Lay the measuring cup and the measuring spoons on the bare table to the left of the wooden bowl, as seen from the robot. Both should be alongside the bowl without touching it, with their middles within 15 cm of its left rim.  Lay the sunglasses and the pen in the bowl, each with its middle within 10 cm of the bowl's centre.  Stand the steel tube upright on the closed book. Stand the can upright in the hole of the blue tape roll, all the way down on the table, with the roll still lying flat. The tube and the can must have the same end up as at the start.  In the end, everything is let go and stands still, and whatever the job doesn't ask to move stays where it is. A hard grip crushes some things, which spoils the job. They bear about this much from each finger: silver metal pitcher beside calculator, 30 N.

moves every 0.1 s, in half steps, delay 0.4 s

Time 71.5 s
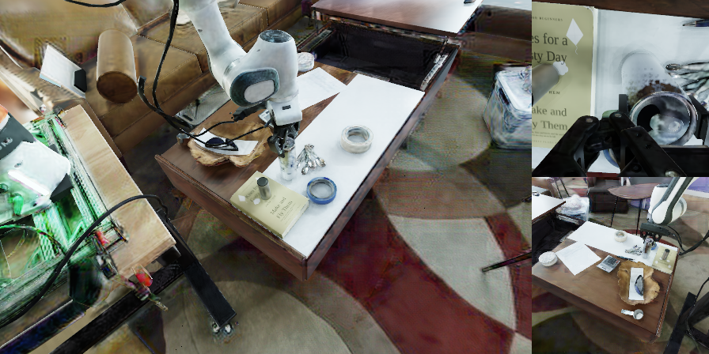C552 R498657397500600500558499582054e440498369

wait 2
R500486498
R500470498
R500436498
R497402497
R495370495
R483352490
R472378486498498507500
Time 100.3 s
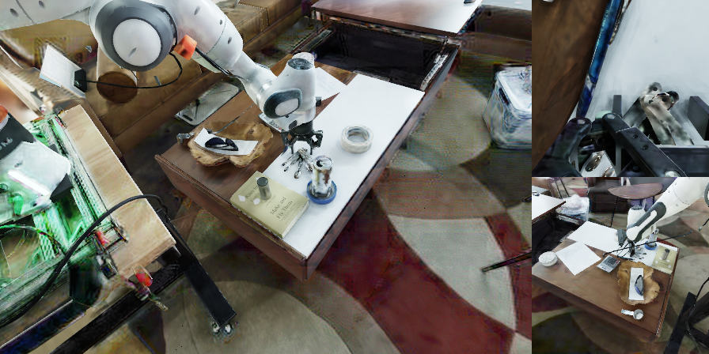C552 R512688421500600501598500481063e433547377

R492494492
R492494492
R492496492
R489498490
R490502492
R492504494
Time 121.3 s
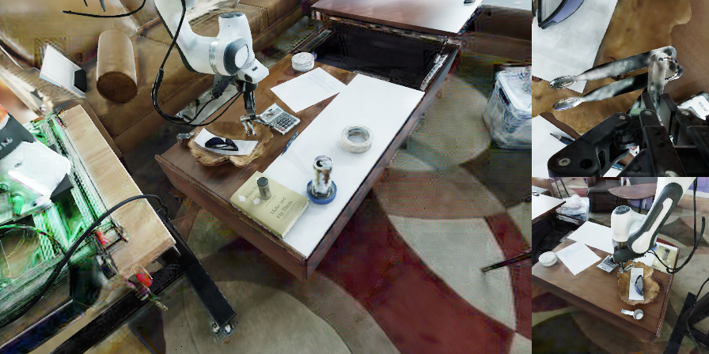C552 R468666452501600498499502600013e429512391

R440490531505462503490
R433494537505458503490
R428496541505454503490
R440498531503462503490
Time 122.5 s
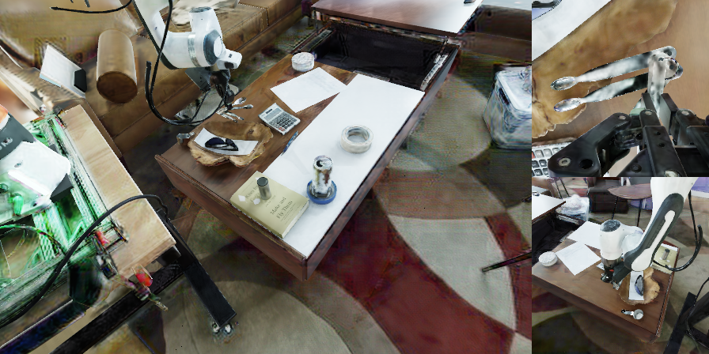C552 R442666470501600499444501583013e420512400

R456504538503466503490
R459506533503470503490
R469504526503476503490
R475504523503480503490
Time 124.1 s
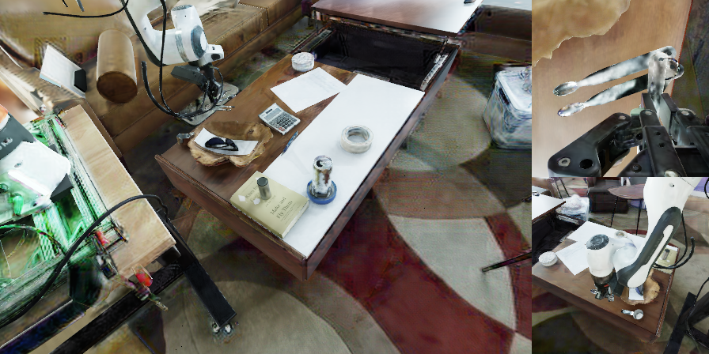C552 R427667482501600499417502556013e414517405

R491500504
R497500503
hold
hold
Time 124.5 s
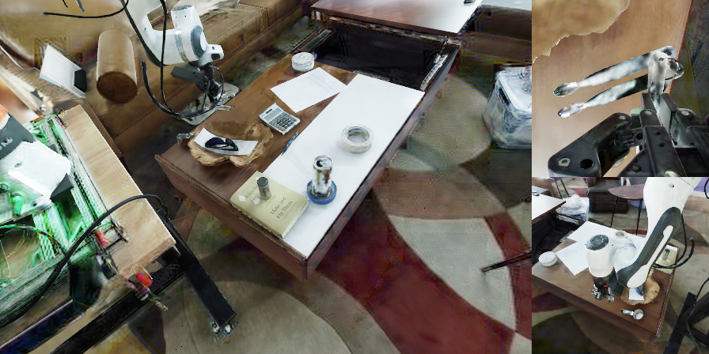C552 R426667483501600499416501554013e414517405

hold
hold
hold
R496498501
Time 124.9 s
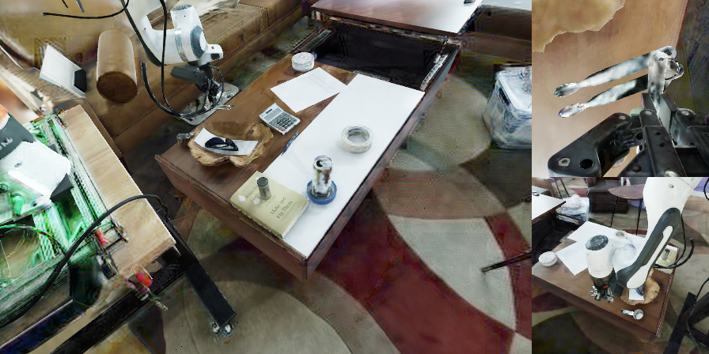C552 R425667484500600500415500553013e414518405

hold
hold
hold
hold
R500516500
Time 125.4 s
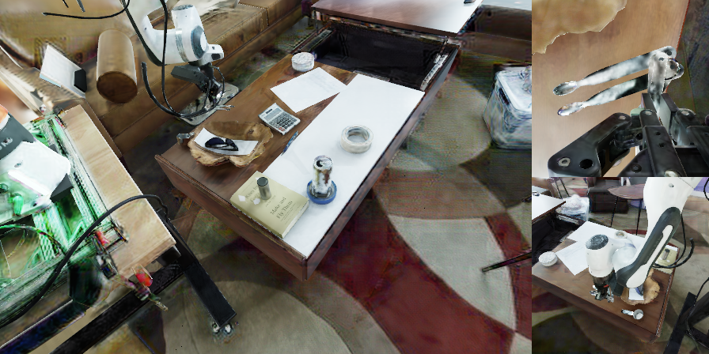C552 R425667483500600500415500553013e414518404

R500534500
R500554500
R500566502
R503566503
R504558507
R504548509
R507538511
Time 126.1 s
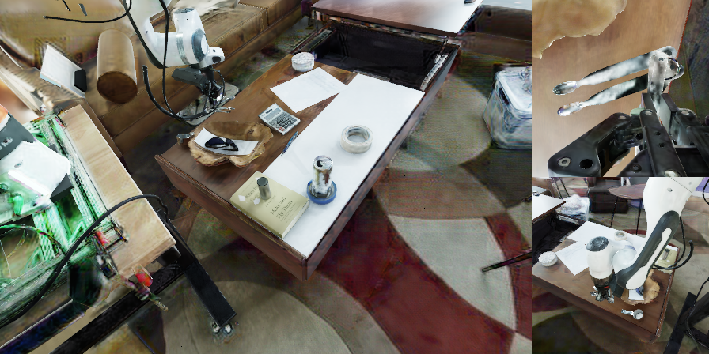C552 R425671483499600499415500553013e414521404

R507532511
R506528509
R506520509
R504520507
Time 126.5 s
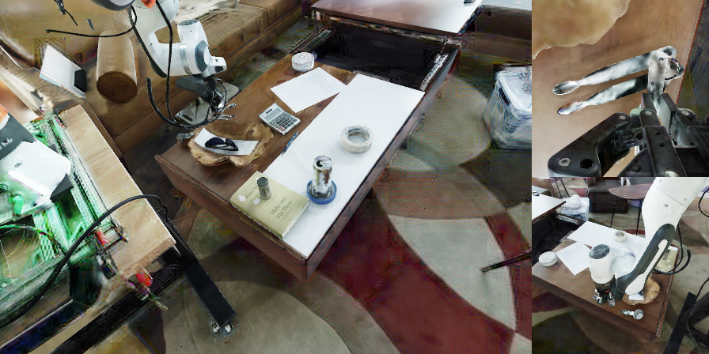C552 R425679482498600499416499554013e413528404

R504520507
R503518505
R503516505e478512512
R503512505e480508511
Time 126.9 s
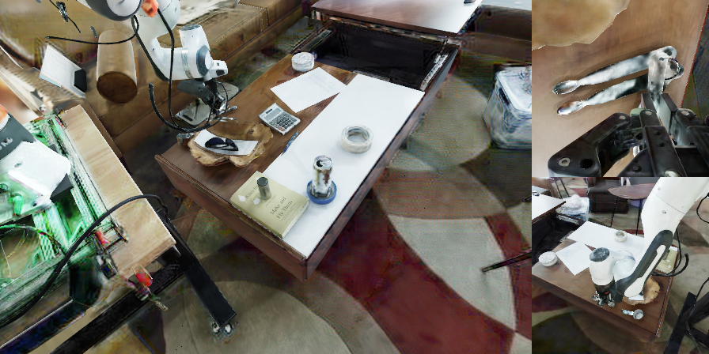C552 R425682482498600500416499554013e413532404

R503508505
R503506505503498495521
R505506503503498495521
R507506502503498495521
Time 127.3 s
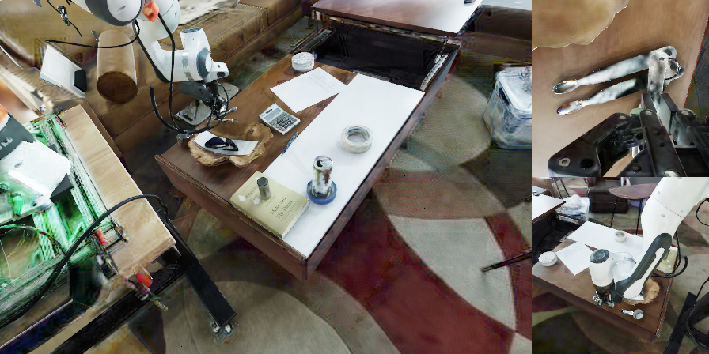C552 R425684483498600499416499554013e412534404

R505504503503500495513
R503504503
hold
hold
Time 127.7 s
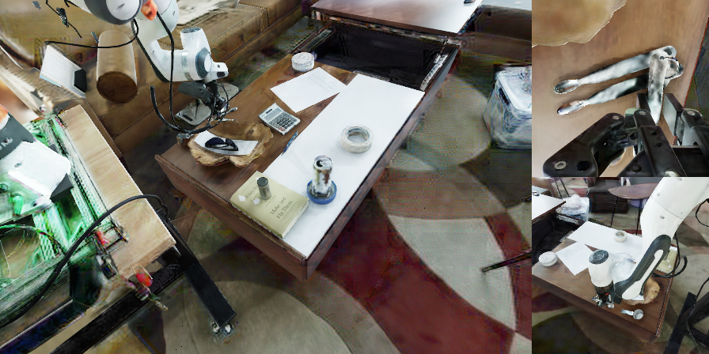C552 R425684483499600499415499553025e410535405

hold
hold
hold
hold
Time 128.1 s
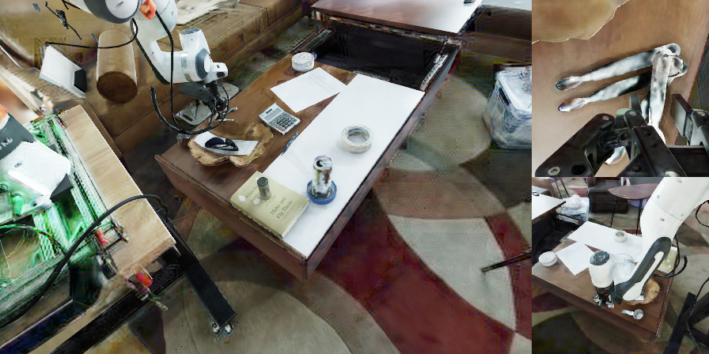C552 R426685483500600500415500553034e409535405

hold
hold
hold
hold
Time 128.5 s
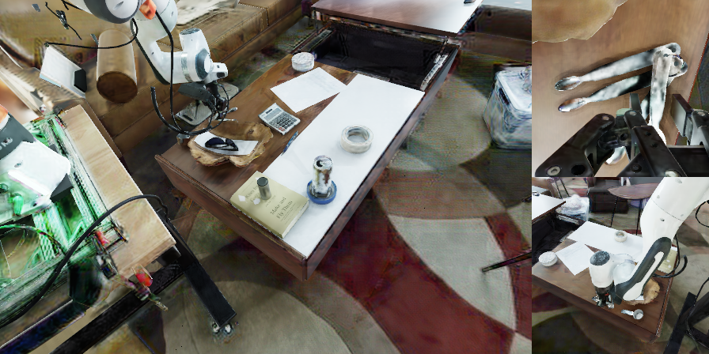C552 R426685483500600500415500553034e409535406

hold
R500478500
R502458500
R519422485498498500500
R535388469
R553390448
R567404428497496503500
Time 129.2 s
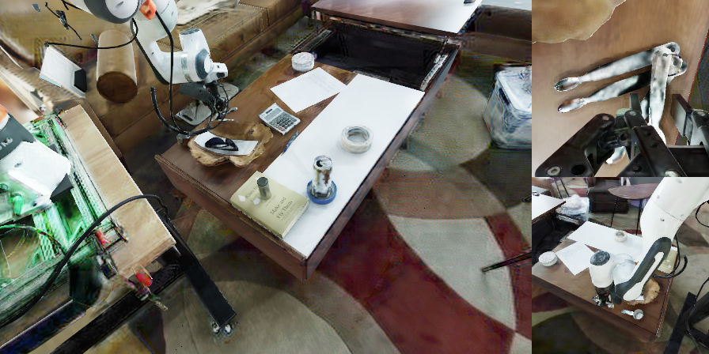C552 R426685483500600500416500554034e409535406

R568426415495492503500
R543450425495490503500
R540466428497490503500
R541474434497490503500
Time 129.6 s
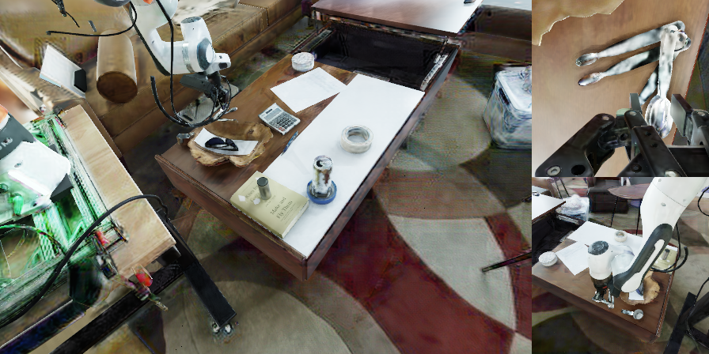C552 R432675484502600502417500555034e413526405

R553476431499490502500
R543478442499490502500
R551476440499490502500
R552478437499490502500
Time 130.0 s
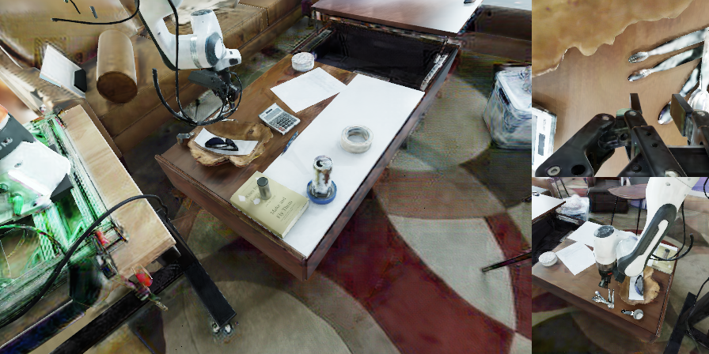C552 R443670476501600501417501556034e420519400

R560476436499490502500
R544476446499490502500
R548476445499490502500
R548478445499490502500
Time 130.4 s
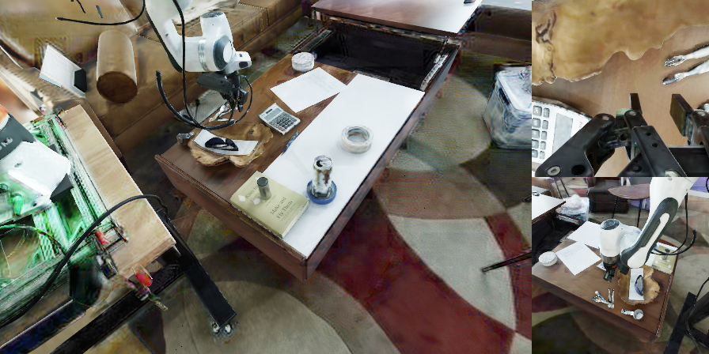C552 R452670469501600501417500555034e424518396

R555478441499490502500
R543478450499490502500
R549478449499490504500
R553478448499490504500
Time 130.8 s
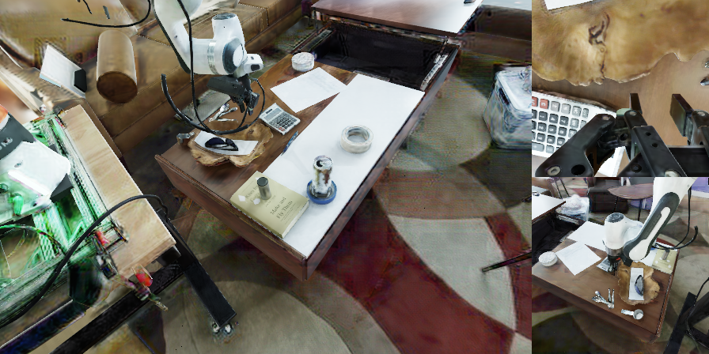C552 R462669462501600501416501555034e429518391

R561478446499490504500e528484462
R549480455499490502500e519484470
R550482454497492505500
R554482453497492505500
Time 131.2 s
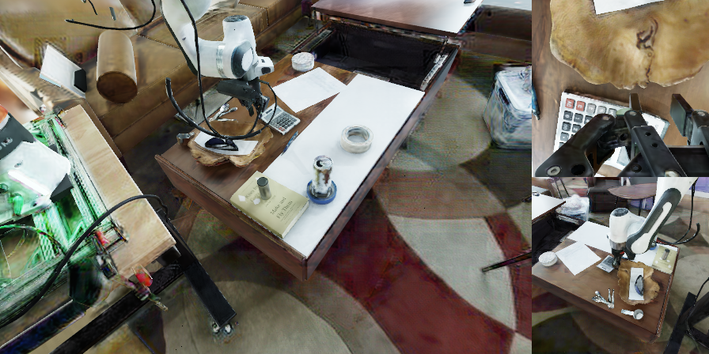C552 R471669456501600501416501554034e432518387

R565484447497492505500
R551486456497494505500
R549490457497494505500
R541494465498494507500
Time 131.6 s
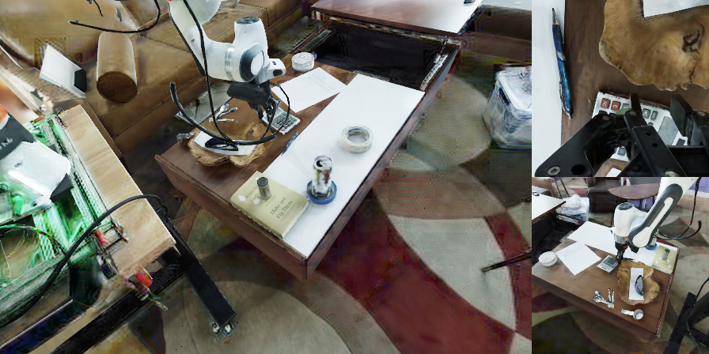C552 R480668449502600501415501553034e435518383

R536496470500494506500
R533498473500494506500
R527500477500494508500
R517500484500496508500
